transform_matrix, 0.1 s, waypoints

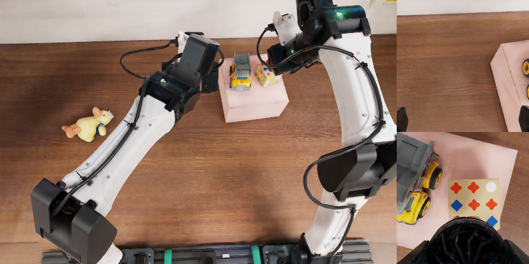R 478 -200 220, 37 11 -92, 34 -94 3, 51. L 451 28 234, 72 -7 -69, -7 -100 2, 82. Camera 68 27 788, 37 -1 -93, -4 -100 0
right matrix: 0.865 0.336 0.373 0.478 0.319 -0.941 0.109 -0.200 0.388 0.025 -0.921 0.220; gripper: 0.051
left matrix: 0.691 -0.071 0.719 0.451 -0.033 -0.997 -0.066 0.028 0.722 0.022 -0.691 0.234; gripper: 0.082

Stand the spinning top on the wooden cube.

right matrix: 0.854 0.363 0.374 0.505 0.337 -0.932 0.134 -0.201 0.397 0.012 -0.918 0.209; gripper: 0.009
left matrix: 0.698 -0.092 0.710 0.437 -0.058 -0.996 -0.071 0.053 0.714 0.008 -0.700 0.221
